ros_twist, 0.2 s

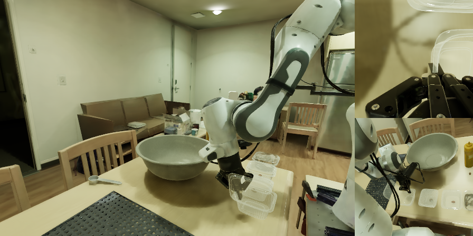R 348 169 62, -29 -15 -94, -96 3 29, 3. Camera 229 747 463, 54 -81 -23, -83 -56 2

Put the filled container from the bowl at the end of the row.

twist: {linear: {x: -0.002, y: -0.001, z: -0.048}, angular: {x: -0.01, y: -0.01, z: 0.00}}
gripper: {position: 0.000}
